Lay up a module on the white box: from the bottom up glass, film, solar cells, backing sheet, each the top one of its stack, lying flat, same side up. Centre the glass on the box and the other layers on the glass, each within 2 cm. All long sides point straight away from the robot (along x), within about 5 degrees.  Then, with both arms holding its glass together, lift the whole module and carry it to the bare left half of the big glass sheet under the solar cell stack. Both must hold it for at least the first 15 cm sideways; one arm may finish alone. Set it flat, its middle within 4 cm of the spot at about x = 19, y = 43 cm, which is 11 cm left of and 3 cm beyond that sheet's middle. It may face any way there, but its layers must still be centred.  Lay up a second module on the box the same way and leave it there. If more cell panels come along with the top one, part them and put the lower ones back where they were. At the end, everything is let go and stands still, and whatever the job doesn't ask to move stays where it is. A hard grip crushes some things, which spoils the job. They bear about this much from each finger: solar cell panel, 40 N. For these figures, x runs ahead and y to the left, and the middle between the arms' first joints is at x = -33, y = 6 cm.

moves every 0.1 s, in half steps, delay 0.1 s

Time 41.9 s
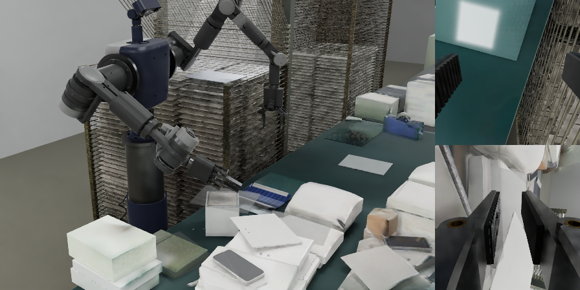C521 R521701662589541478538409484018e460648602 L565681779500600497406501535075e512537766

R526506488505502513500
R526502484506504515500e519458482
R527502486507504519500e523450481
R533496486505502519500
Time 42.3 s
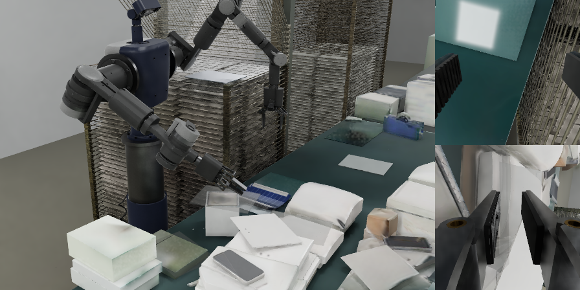C521 R525704660583552479549415480018e462643599 L565681779500600497406501535075e512537766

R527496486503502514500
R526494484506504515500
R525498487508502523500
R528490483508504521500e514446480
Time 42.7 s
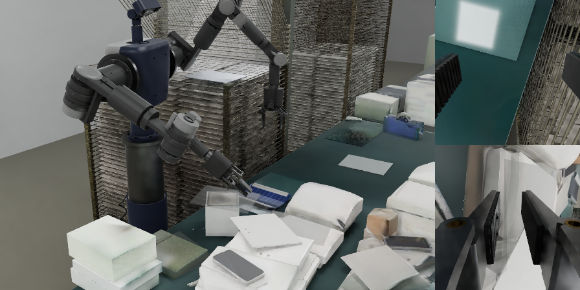C521 R530704659574564480560423477018e464636595 L565681779500600497406501535075e512537766

R529490481506504523500e515444484
R532486482507502525500
R527486481508504521500
R525490482508506521500
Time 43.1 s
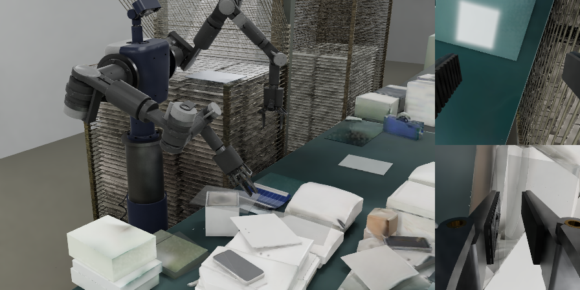C521 R535703656559579484574439472018e466626591 L565681779500600497406501535075e512537766

R526494484507504525500
R525494487506504521500
R527496486507506519500
R525500487508504523500
